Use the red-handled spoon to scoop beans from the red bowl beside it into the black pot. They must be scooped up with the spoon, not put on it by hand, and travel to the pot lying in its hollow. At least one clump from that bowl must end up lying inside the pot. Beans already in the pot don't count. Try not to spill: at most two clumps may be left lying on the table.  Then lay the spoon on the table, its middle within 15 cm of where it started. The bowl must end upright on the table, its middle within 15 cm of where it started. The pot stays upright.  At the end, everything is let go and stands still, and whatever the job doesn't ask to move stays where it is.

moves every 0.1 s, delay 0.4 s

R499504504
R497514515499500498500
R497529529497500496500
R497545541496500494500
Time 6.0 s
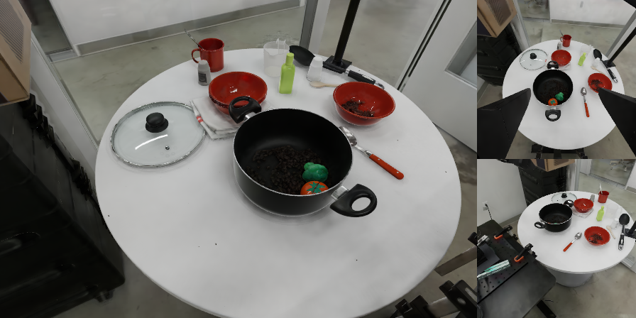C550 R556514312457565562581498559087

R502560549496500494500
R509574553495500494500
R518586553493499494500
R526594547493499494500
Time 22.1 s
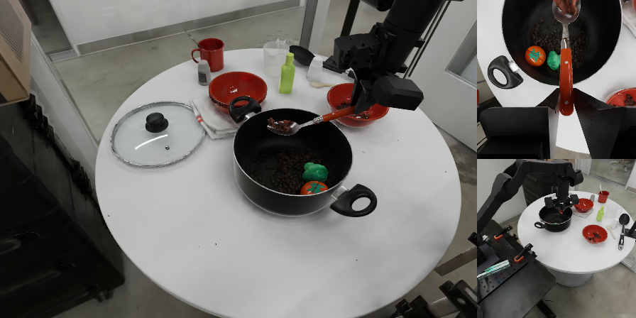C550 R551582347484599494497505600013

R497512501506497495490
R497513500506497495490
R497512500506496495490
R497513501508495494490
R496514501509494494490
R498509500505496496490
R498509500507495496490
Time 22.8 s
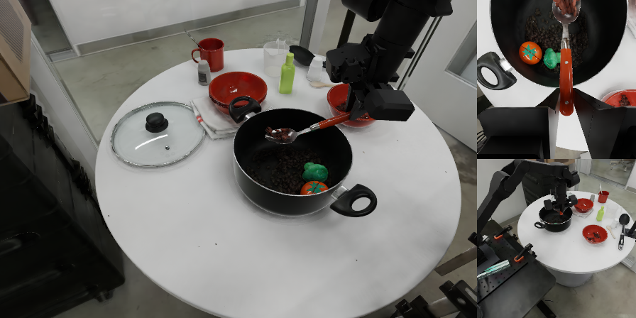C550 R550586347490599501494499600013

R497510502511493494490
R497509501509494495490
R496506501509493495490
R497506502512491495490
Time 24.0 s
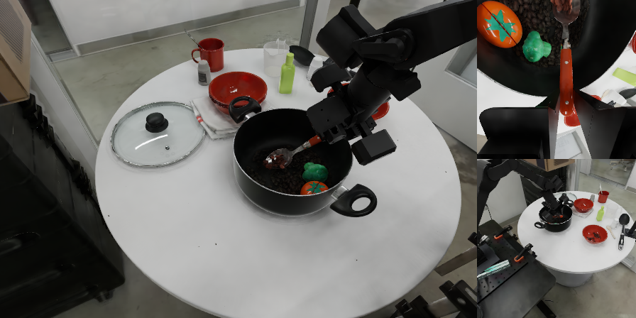C550 R546595349502591542458462582013

R496496502513486497490
R496496501514486497490
R497497501513486497490
R497496501513486498490
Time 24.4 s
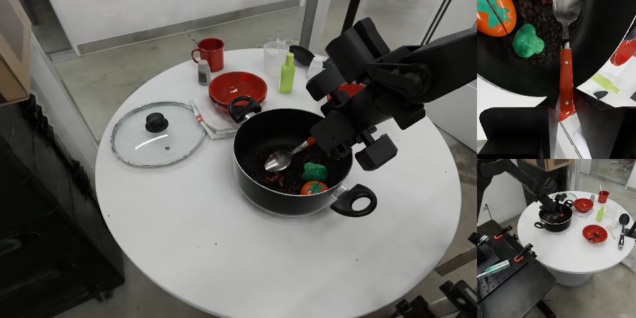C550 R544594349496581558442450565013

R497497501512486498490
R496497500512486498490
R504490499505495502490
R515485496498504506490
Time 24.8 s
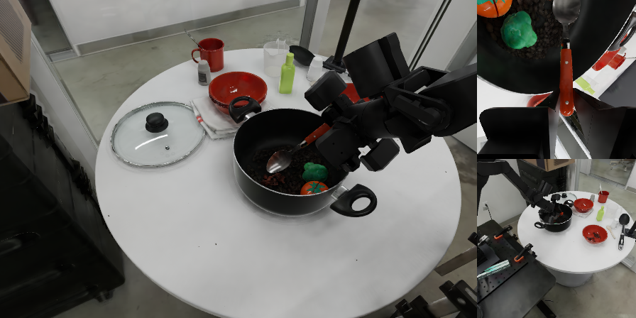C550 R542593350486569571430443542013

R523476496493511510490
R528473495492513512490
R532470494491513513490
R535469493491513512490
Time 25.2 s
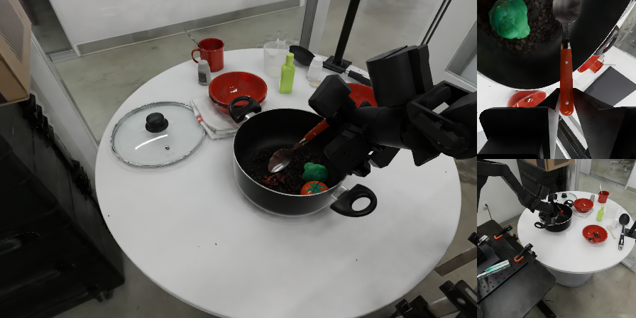C550 R543590350476561576426439526013

R538469492491513512490
R538471492491514513490
R537474492491514513490
R535475492491513513490
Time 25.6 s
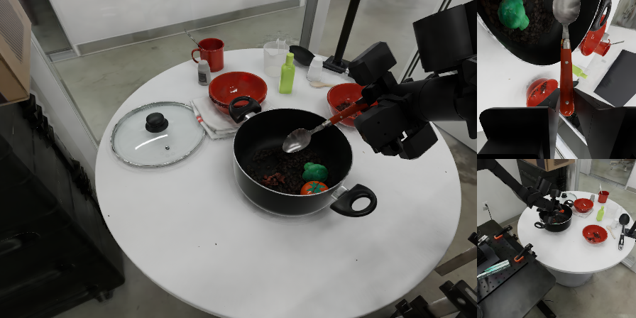C550 R555578349480566573443432546013

R530480494493510510490
R525483495495507507490
R513491497497504504490
R504497499
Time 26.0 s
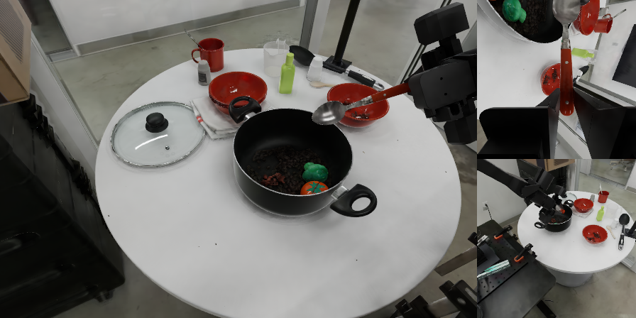C550 R570567346482571568466431563013

hold
hold
hold
hold
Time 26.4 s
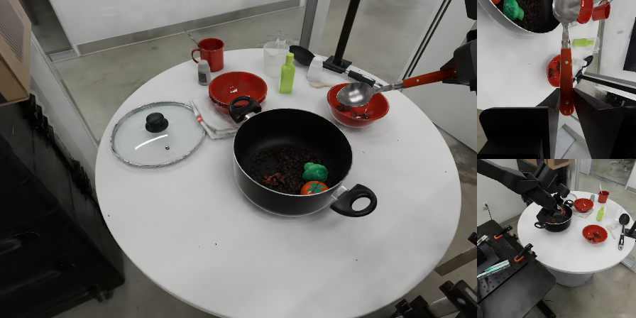C550 R579561344482574565478432570013

R500503501499501501490
R502510503497504504490
R504521505495507508490
R507532507492512513490
R509542507489515516490
R511549505487518518490
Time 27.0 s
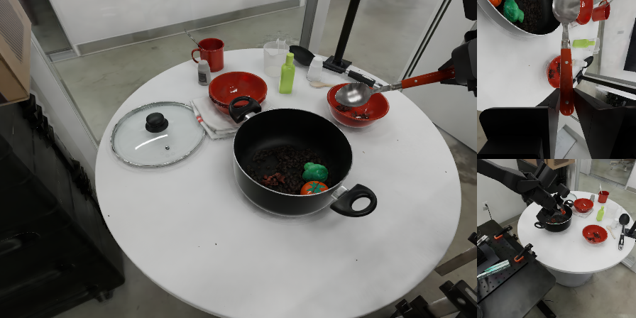C550 R578562344482574565480433571013

R513553503486520520490
R515557499485523521490
R516557495484524522490
R516556491484524521490
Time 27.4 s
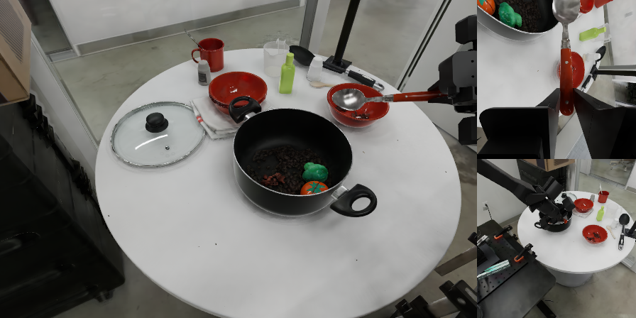C550 R581574347480577560501439579013

R515552489485523520490
R513547487486521519490
R510541485487519517490
R509533486488516514490
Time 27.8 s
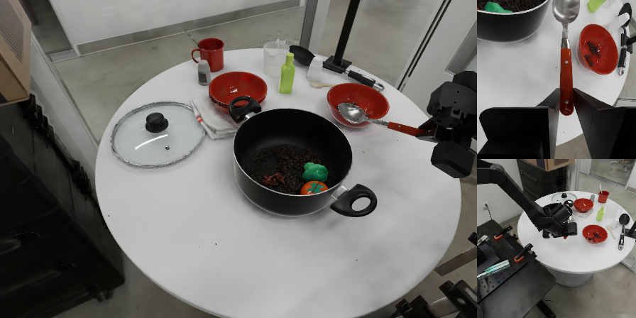C550 R588599346474582550546465582013

R506524489491512510490
R504514493495507506490
R501505497499503502490
hold
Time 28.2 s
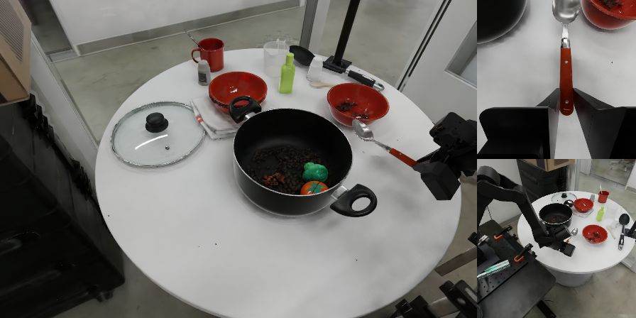C550 R593617340467584543574494567013

hold
hold
hold
hold
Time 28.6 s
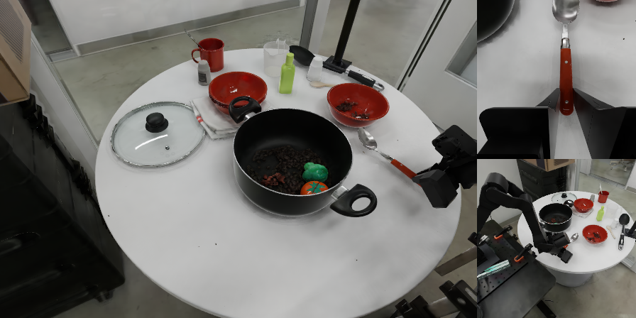C550 R594622337464584541579504561013

hold
R500502500
R501504500499500499490
R500505500
R501504501
R501504501500499499490
R500504501
R500502501
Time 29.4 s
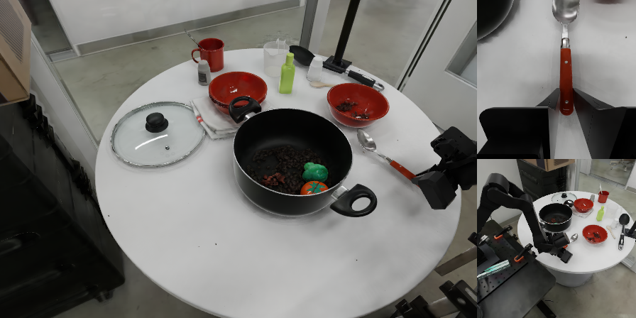C550 R594623337465584541579504561013

R500503501500500499490
R500503502
R499504501
R500504500
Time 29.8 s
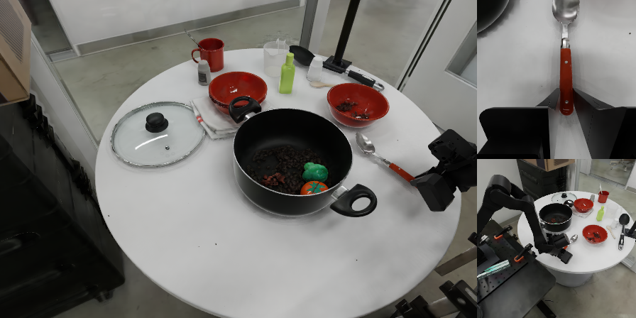C550 R594625337465585540579503561013

R500505500500500499490
R500504501
R500502501
hold
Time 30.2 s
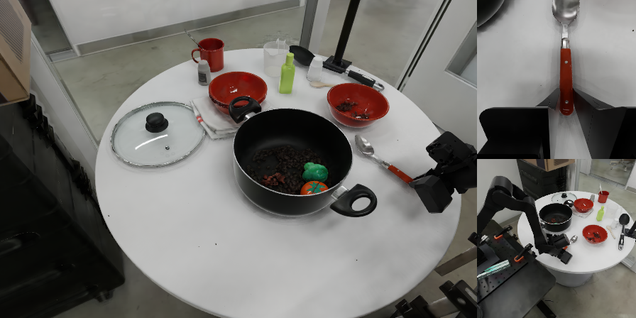C550 R594626337466585540579503561013

R499499502
hold
R499500501500499500540
R501499501500500500540
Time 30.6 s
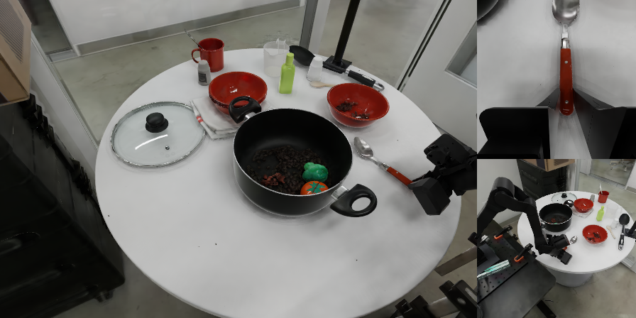C550 R594628336467586540579502561013

R501499501500500500540
R500499499500500500540
R501493498500500500528
R502487496500500500518
R505476494
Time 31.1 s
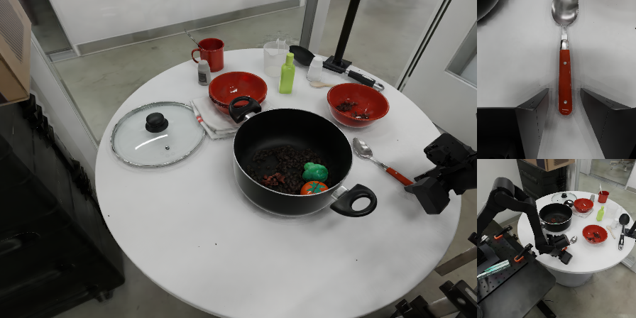C550 R594627337467586540579502562039

R506468492
R506464492
R506464492
R505471493
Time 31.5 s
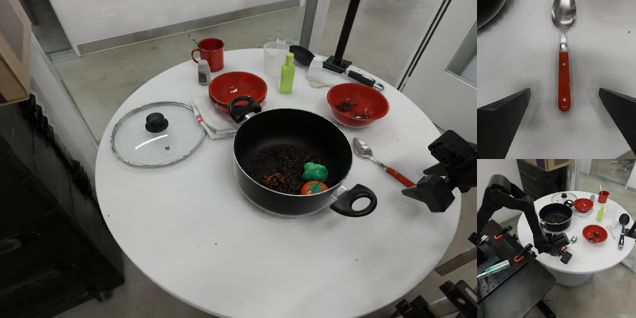C550 R595623336467585540579502561087

R504479495
R502489497
R501497499
hold
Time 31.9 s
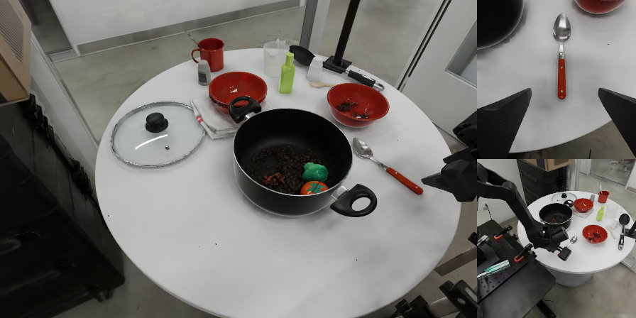C550 R597610333467585540579502561086

hold
hold
hold
hold
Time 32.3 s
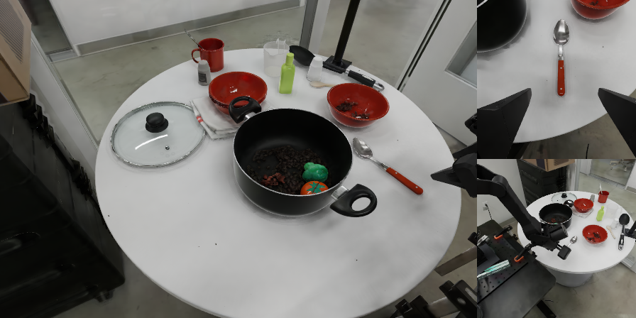C550 R598606332467585540579502561086

hold
hold
hold
hold
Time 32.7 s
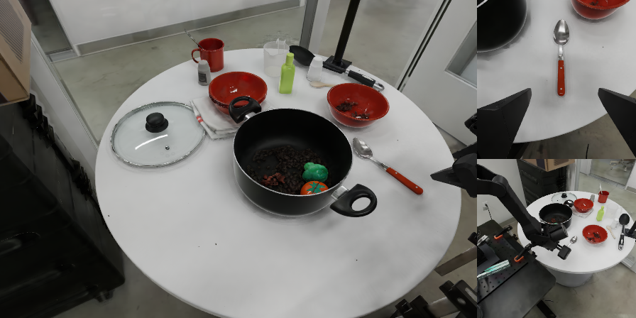C550 R598606332467585540579502561086

hold
hold
hold
hold
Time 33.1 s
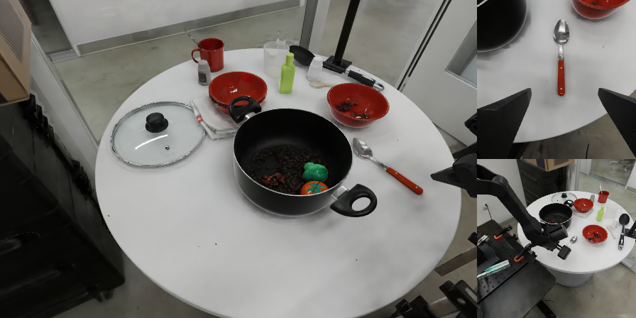C550 R598606332467585540579502561086

done
